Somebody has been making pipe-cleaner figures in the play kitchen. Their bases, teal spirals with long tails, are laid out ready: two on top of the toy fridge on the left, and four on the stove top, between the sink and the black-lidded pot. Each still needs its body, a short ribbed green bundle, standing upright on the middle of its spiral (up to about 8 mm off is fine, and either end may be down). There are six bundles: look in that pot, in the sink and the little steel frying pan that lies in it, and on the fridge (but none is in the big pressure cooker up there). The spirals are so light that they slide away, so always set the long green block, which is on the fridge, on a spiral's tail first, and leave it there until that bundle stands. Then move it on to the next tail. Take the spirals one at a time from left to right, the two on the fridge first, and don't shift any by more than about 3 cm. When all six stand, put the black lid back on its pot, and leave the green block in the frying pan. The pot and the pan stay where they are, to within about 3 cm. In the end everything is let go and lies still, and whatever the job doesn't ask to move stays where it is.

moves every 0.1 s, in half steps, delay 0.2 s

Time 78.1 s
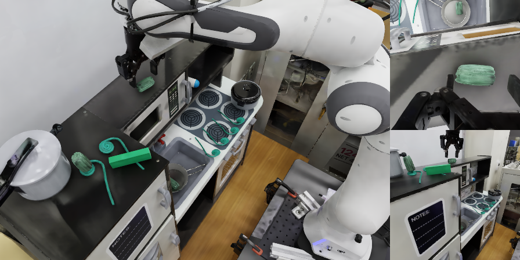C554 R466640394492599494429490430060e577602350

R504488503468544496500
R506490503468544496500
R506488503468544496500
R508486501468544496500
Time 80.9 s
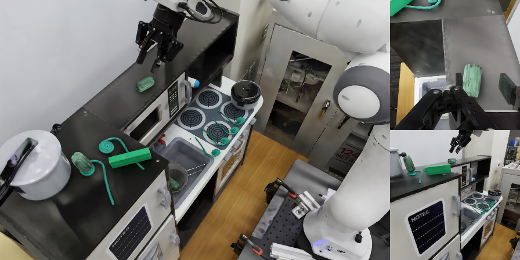C554 R467635397454571447425500566050e588599353

R506498499
hold
hold
hold
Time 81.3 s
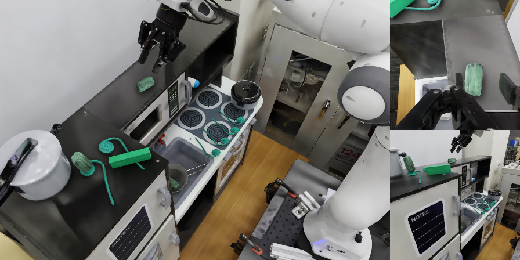C554 R469635397453571447426501567050e589598352

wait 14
R498506500500504500500
R496512499500510500500
R497518495500514500500
R501524490500518500500
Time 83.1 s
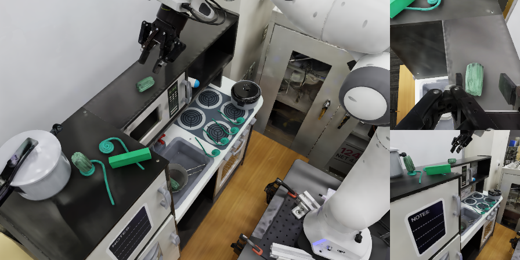C554 R468635398451570448427500568050e589598351

R503530482500516498500
R505534477500510498500
R506534475500508498500
R505534477
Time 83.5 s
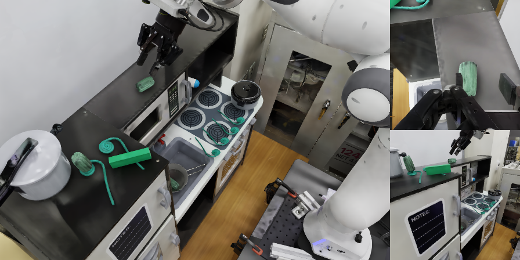C554 R466639398448570451431499572050e590597350

R505530478
R509520481
R508516483
R508516485
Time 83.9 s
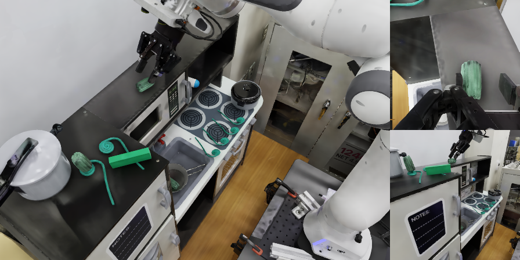C554 R465643396448570452432501574050e590597349

R506518485
R506520483
R506516485
R508510485
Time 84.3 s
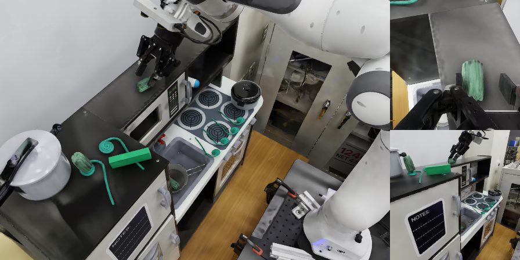C554 R464645396448570452433501574050e590597348

R510506487
R512502490
R512502490
R512502490
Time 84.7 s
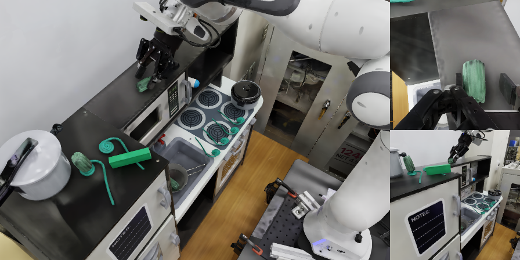C554 R464646395448570452433501574050e591597348

R511502492
R509500493
R505500497
hold
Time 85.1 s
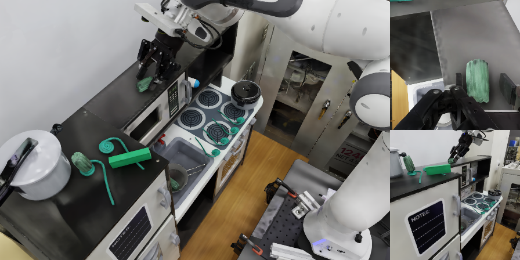C554 R465647394447570452433500574050e591596347

hold
hold
hold
hold
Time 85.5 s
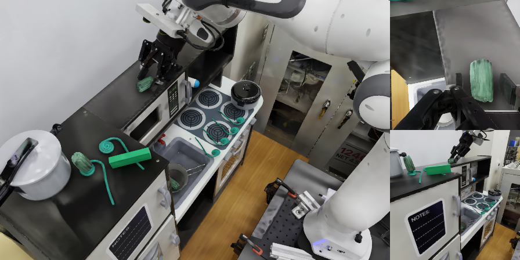C554 R466647394447571453433500574050e592596346

hold
hold
hold
hold
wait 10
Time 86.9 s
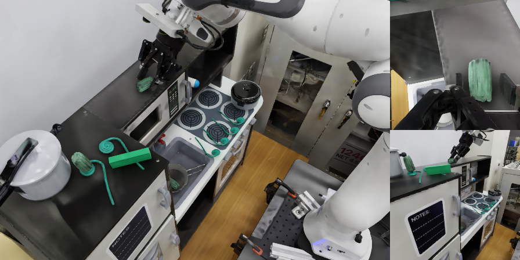C554 R465647394447570453433500574050e592596346

hold
hold
R502500498500498498460
R502500498500498498460
R502500498500498498460
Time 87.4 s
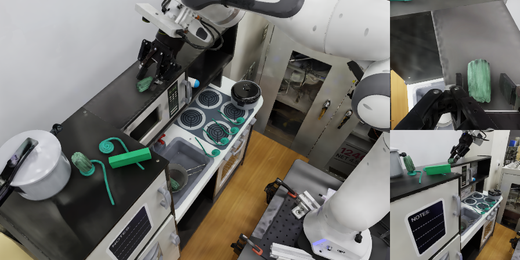C554 R465647394447570453433500574048e592596346

R504502499500500498462
R504502499500500498471
R506502499498500498479
R506502499500500498481
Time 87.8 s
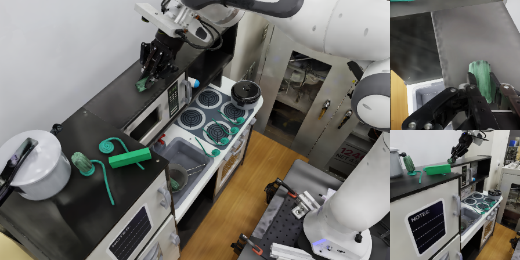C554 R465646394447570453433499574019e592596346

R504502499500500498481
R504502499500500498481
R504502499
hold
